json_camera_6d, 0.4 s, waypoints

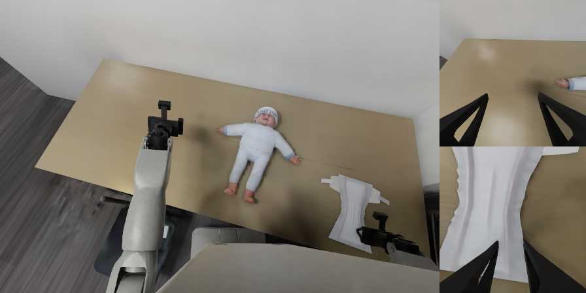R 650 386 878, 5 12 99, 98 17 -7, 44. L -219 -111 830, -8 -45 89, 99 7 12, 89. Base. Head 0 66. Camera 976, 0 -40 -92
{"right": {"position": [0.650, 0.386, 0.878], "rotation": [0.179, -0.977, 0.113, 0.983, 0.171, -0.072], "gripper": 0.044}, "left": {"position": [-0.219, -0.111, 0.830], "rotation": [0.120, -0.889, -0.443, 0.990, 0.073, 0.121], "gripper": 0.089}, "base": [0.000, 0.000, 0.000], "head": [0.000, 1.153]}

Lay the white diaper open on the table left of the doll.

{"right": {"position": [0.652, 0.383, 0.879], "rotation": [0.176, -0.979, 0.106, 0.983, 0.170, -0.067], "gripper": 0.044}, "left": {"position": [-0.219, -0.111, 0.830], "rotation": [0.120, -0.889, -0.443, 0.990, 0.073, 0.122], "gripper": 0.089}, "base": [0.000, 0.000, -0.001], "head": [0.000, 1.153]}
